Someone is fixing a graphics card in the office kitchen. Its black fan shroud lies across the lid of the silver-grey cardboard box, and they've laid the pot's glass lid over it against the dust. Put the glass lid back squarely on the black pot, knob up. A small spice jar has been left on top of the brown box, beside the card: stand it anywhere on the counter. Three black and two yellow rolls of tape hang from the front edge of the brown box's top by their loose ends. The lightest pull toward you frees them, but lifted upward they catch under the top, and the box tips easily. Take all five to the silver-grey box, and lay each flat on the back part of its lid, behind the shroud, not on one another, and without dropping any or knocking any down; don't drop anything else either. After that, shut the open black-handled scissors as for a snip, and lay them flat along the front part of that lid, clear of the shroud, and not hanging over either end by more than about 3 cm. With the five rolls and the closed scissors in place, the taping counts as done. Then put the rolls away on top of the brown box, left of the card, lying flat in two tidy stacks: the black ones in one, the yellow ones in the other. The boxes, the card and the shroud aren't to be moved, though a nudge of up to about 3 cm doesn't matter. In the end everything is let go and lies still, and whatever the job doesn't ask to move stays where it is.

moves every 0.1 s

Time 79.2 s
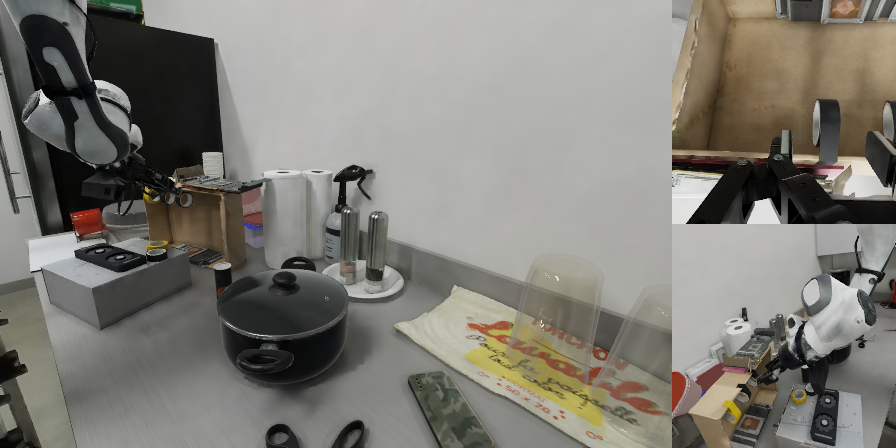C518 R391552475538563568412503547053e388433353

R507517527503501502500
R507517526503501501500
R505515522
R504513518
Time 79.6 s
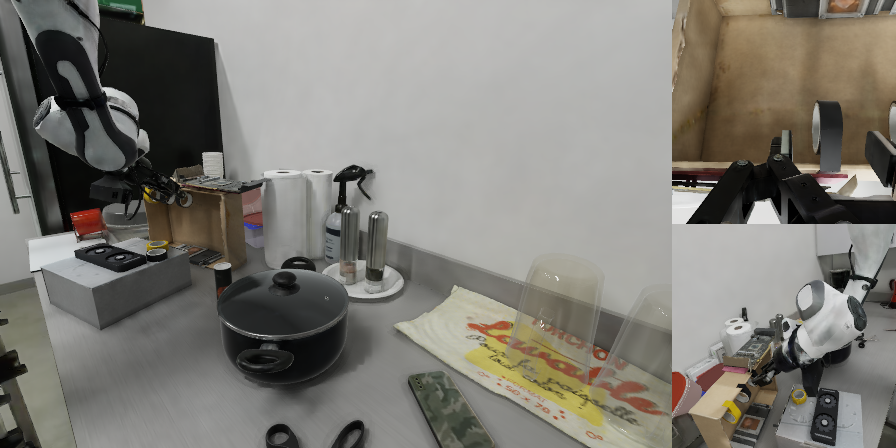C518 R392555479537563568412500548053e391437356

R503511515
R503509513
R502508510
R501506507
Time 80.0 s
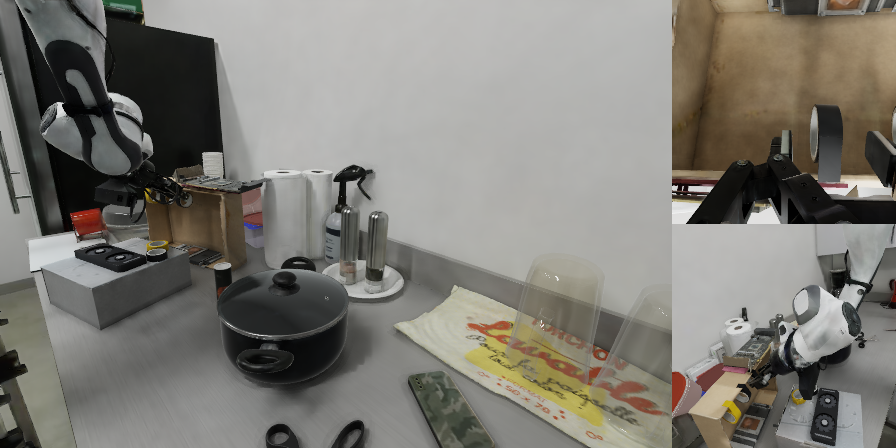C518 R393557482538562569412501547053e391440358

R501503503
hold
R501498499
R500497498
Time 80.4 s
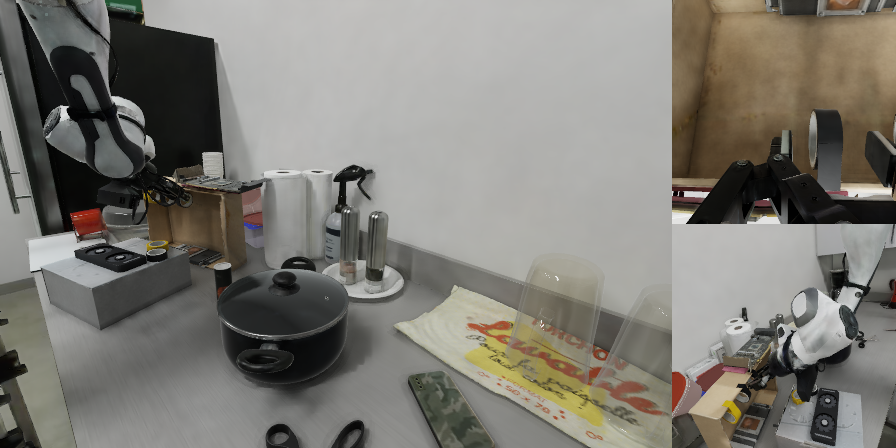C518 R393558483538562569412500548053e392442359

R499497498
R499498498
R499498498
R499498498
R499498498
R499498498
R499498498
R499498498
R499498498
R499498497
R499499497
R499500497
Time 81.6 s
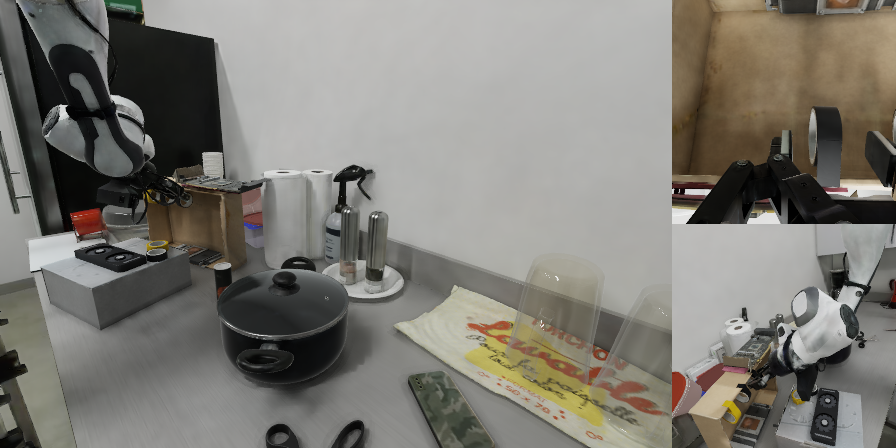C518 R393558483538561569412500548053e392441358

R500500498
hold
hold
hold
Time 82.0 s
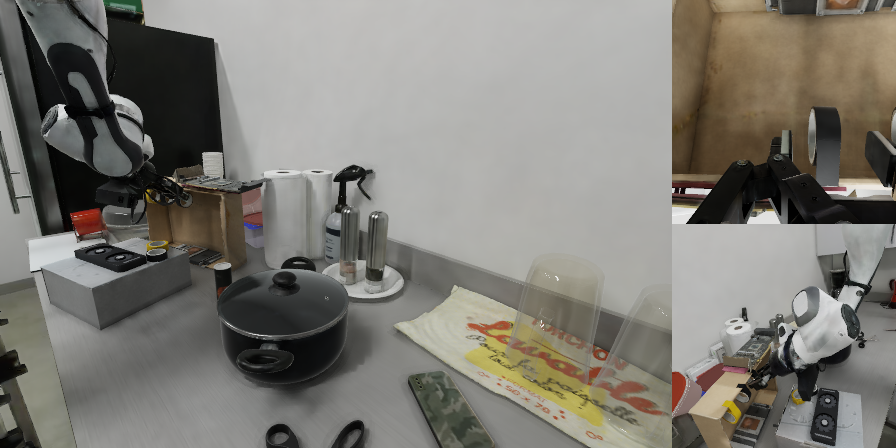C518 R393557482538562569412500548053e391441358

R501501500500500501460
R501501500500500501460
R501501500500500500460
R501500500500499500460
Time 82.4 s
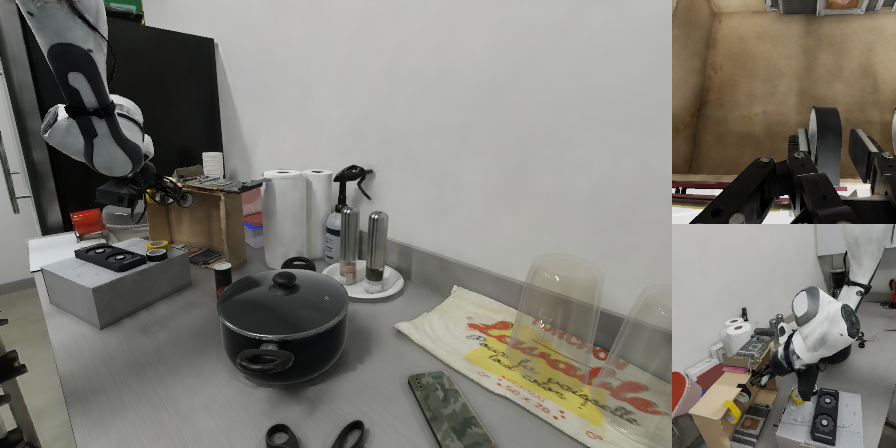C518 R393557482538562569412500548031e391441358

R501500500500499500469
R500500500500499500479
R494500490498500501482
R487499479497500502482
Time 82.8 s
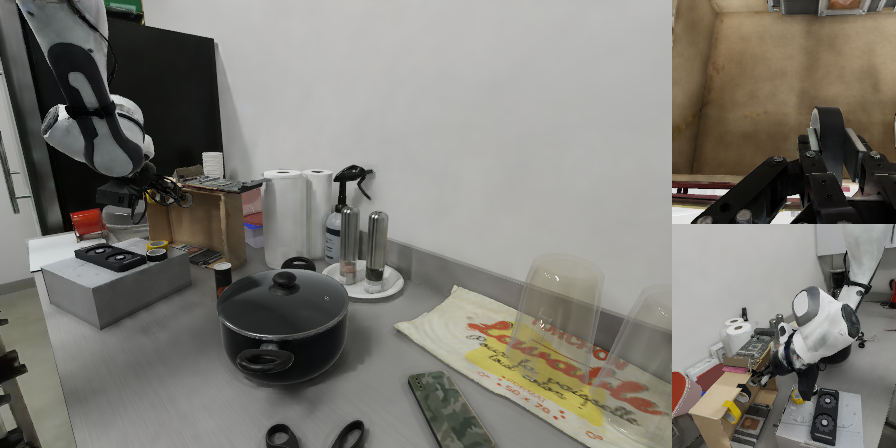C518 R393558482538561569412500548018e391441358

R479499465493496500482
R475498453491493498490
R477501453487482487490
R481503457484471478490
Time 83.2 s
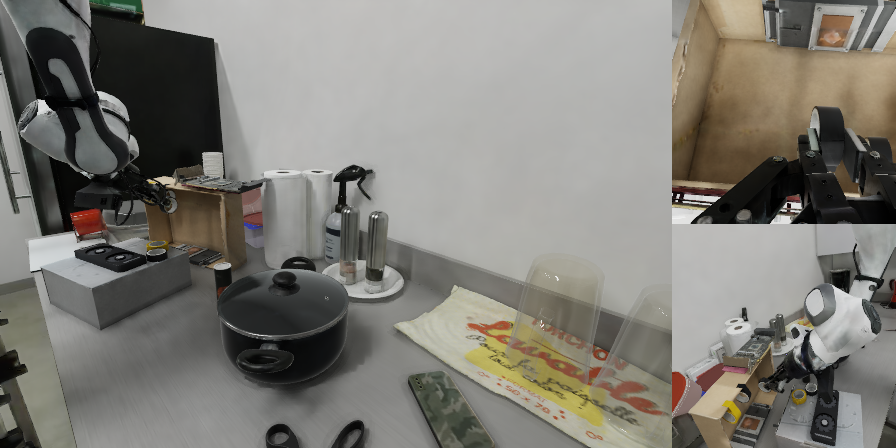C518 R385559471533566568407508537018e389435354

R486506465483463471490
R490509471483459468490
R490510476483457466490
R488510479484456466490
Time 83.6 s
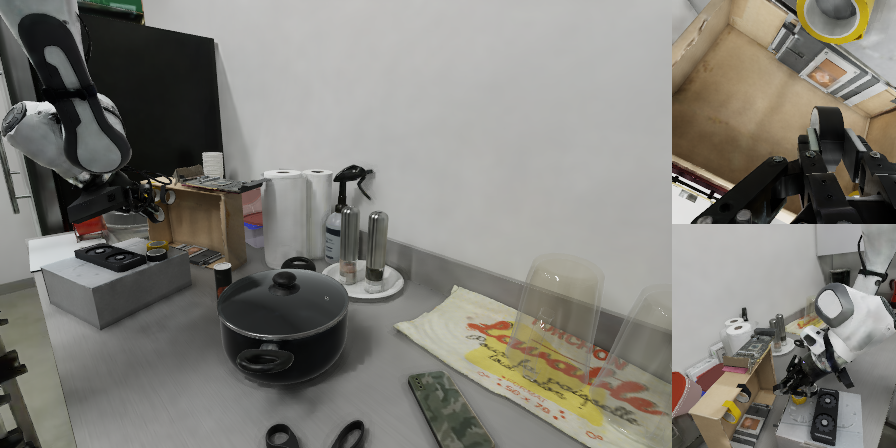C518 R382564460525569568408540494018e385431353

R486510481484455466490
R486509481484455466490
R486509482484455466490e488495503
R486508482485456466490e489496503
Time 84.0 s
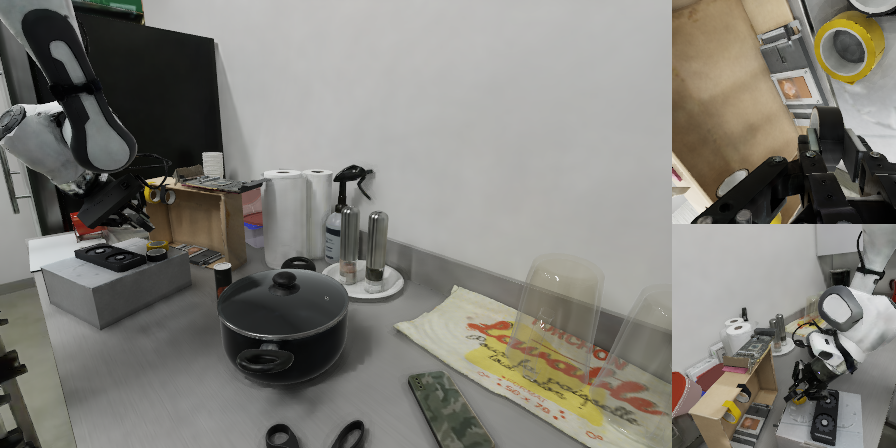C518 R378568454518573566439561449018e382430354

R489509485487461471490
R492511487488466475490
R495513492492476482490
R497514497495483487490e506508506
